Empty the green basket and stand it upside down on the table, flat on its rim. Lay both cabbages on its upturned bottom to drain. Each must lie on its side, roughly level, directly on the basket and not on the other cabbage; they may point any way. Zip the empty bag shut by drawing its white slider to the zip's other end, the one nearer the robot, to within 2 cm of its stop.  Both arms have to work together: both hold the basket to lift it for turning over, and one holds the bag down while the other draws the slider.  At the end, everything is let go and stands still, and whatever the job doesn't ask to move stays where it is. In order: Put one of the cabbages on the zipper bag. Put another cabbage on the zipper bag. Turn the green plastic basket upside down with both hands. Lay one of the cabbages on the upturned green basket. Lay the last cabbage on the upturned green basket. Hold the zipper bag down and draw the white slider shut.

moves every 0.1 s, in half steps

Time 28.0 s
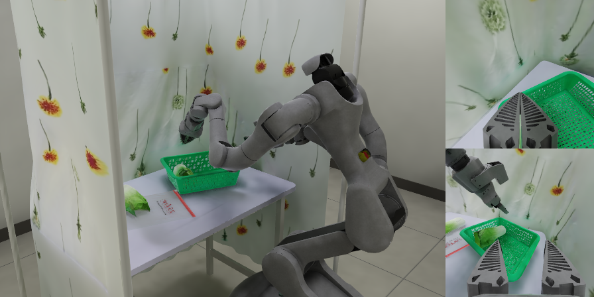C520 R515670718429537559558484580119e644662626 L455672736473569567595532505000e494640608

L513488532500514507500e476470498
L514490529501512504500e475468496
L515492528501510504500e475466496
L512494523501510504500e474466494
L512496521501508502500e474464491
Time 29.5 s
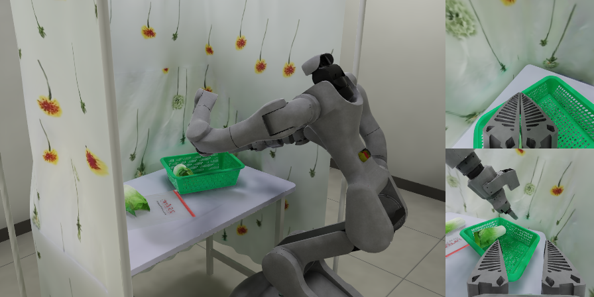C520 R515670718429537559558484580119e644662626 L469677743487571569597525493000e478615602

L479502478497490492500e485462486
L476502473497488492500e487462485
L473502470497486492500e487462485
L471500467495486494500e488464484
L468498466495484494500e489466485
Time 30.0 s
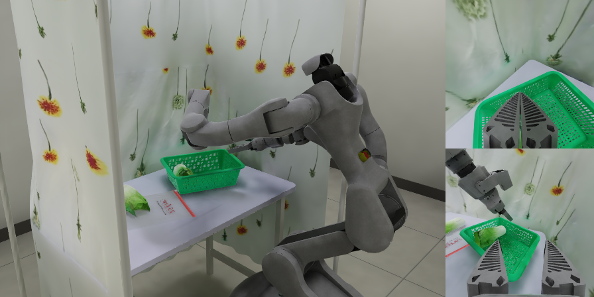C520 R515670718429537559558484580119e644662626 L466680736486575565599516502000e475606599

L470500465496484491500e489466485
L470498465496482491500e491468484
L467496465494482492500e492470486
L469498463494484492500e493472487
L469498463495484494500e494474485
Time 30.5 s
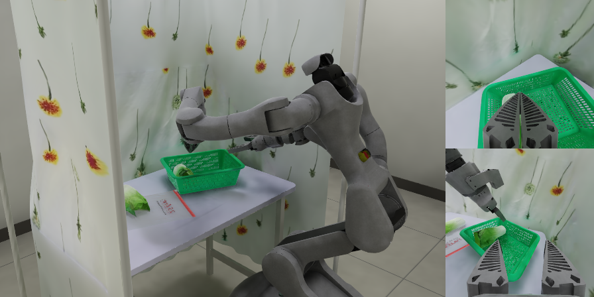C520 R515670718429537559558484580119e644662626 L460681726485579559599508515000e474600596

L472496464495484494500e494476485
L474494467495484494500e495478486
L475496469495486494500e496480488
L477496472496488495500e496482488
L480496475498488497500e497484490
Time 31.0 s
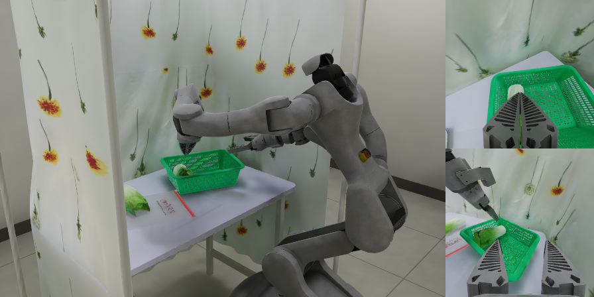C520 R515670718429537559558484580119e644662626 L456682718483583553596503527000e473595593

L484496477498490497500e499486491
L488494484498492497500e498490494
L489494488499494498500e499492496
L493498493e500494497
L495498496e500496500
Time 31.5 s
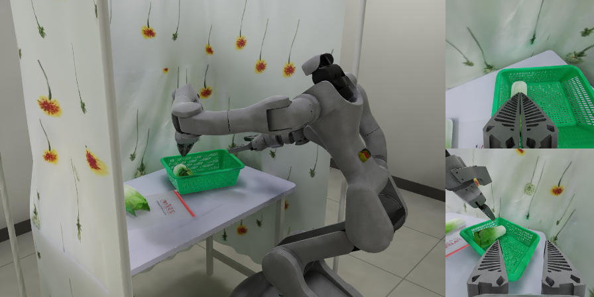C520 R515670718429537559558484580119e644662626 L454681715482584551595501531000e472593592

hold
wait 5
L498504501497500500527
L500508503497500500527
L499516506497500500540
L499524506496500501530
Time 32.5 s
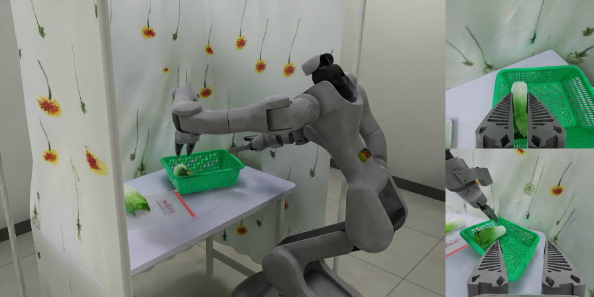C520 R515670718429537559558484580119e644662626 L454683716482585550595501532043e473593594

L493532507493500500540
L493536510491500501531
L493538510491502501525
L495536513493502500513
L494544512490500500506
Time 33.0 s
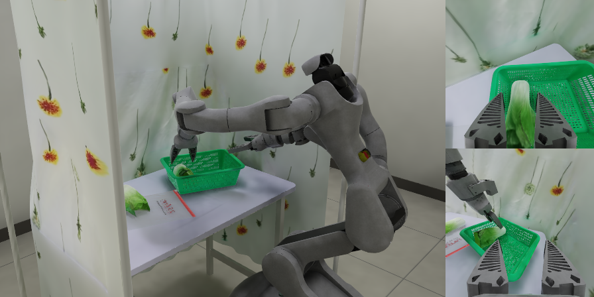C520 R515670718429537559558484580119e644662626 L452692719482588545595503532088e476594603

L493550515489500498500e527490562
L494552516489500498500e532490565
L488542521493500500500
L494538519494500499500
L496534515
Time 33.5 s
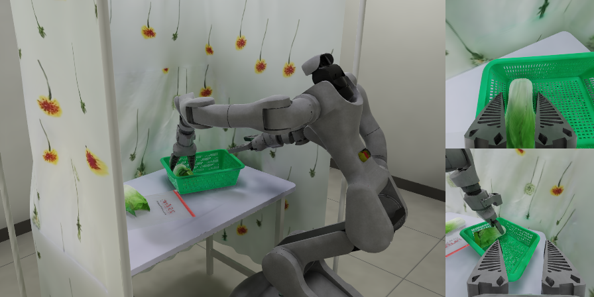C520 R515670718429537559558484580119e644662626 L450704722484591538595504532088e483593616

L497522510497500500500
L498516504e516498523
L498508501498502501495
L499498506500500500495
L500498503500500500492
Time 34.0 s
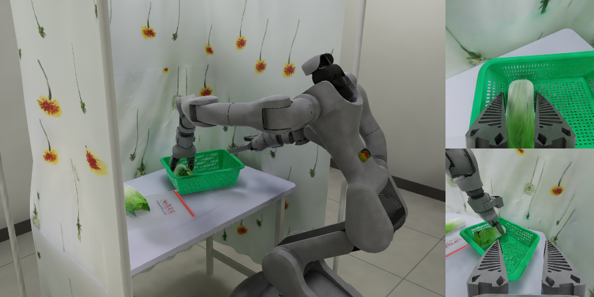C520 R515670718429537559558484580119e644662626 L450707723484592537595504532082e486593621

L500500500500500500492
L502500499500500500492
L502500499500500500492
L503500500500500500492
L500500500500500500492
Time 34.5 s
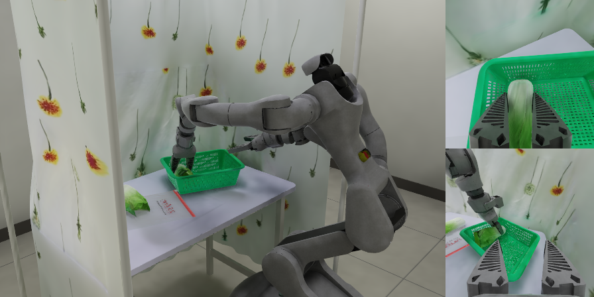C520 R515670718429537559558484580119e644662626 L450707723483592537595505532065e486593620

L502502499500500500492
L502502499500500500492
L502502499500500500492
L501500502500500500495
L501500502500500500495
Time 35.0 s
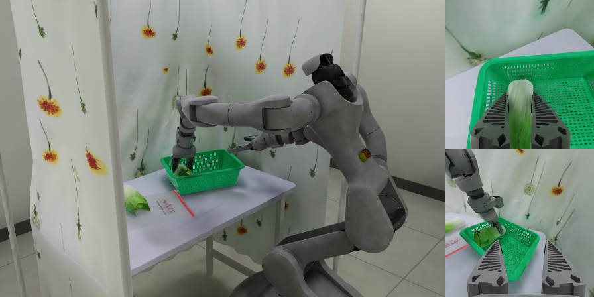C520 R515670718429537559558484580119e644662626 L450707723483592537595505532062e486593620

L500500500500500500506
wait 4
L500498500
L500494500
L500492500
L500490500
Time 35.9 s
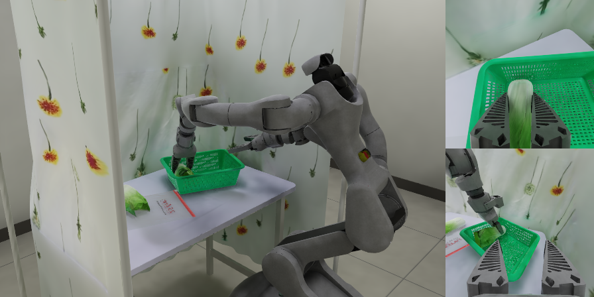C520 R515670718429537559558484580119e644662626 L450706723483591537595504532062e486593620

L499492498
L497494500
L496496498
L498498497
hold
hold
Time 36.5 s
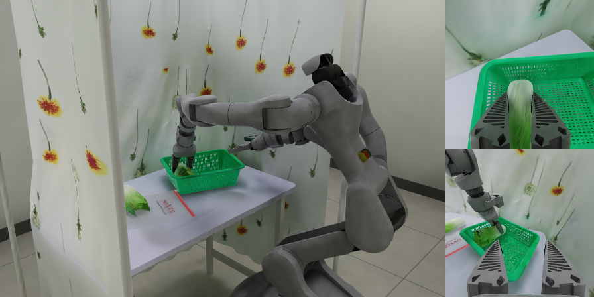C520 R515670718429537559558484580119e644662626 L450705723483591537595505532062e485593619

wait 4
L502478506504494502500
L504458509508488501500
L507432507514486499500
L504410505519488499500
L498386501522492496500
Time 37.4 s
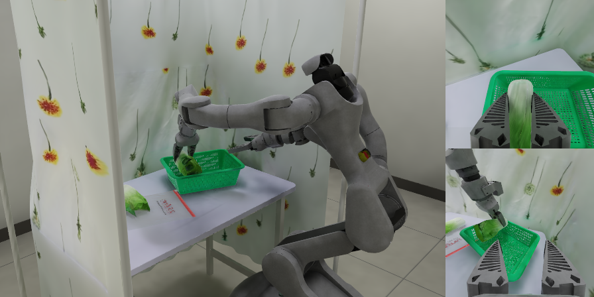C520 R515670718429537559558484580119e644662626 L452688725480587545592500540062e479591608

L496374498524494495500
L491382484521496495500
L491402467518496494500
L488442432510494493500
L487472406506492491500
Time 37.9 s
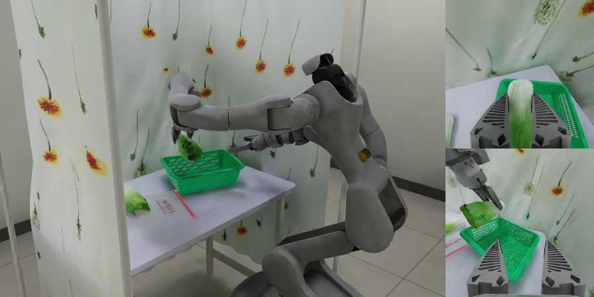C520 R515670718429537559558484580119e644662626 L452664716483581556590489542062e472587587

L487506379500492490500
L487528362497490490500
L485538353494488492500
L485540348494488495500
L485540348494488499500
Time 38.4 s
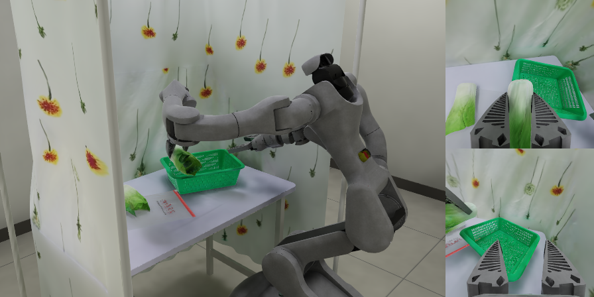C520 R515670718429537559558484580119e644662626 L450670682484583553586485549062e474589557

L486540347496488501500
L485542348495484506500
L477546349493480510500
L478560370490482510500
L478572388487482509500
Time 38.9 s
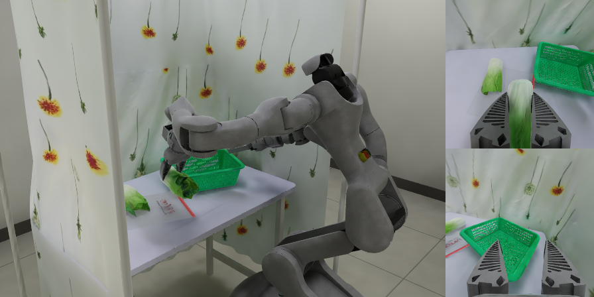C520 R515670718429537559558484580119e644662626 L446681648472585545580494560062e486588533

L486592422481484504500
L490608445476488500500
L496598474480492497500
L494580492485496496500
L496558498490498497500
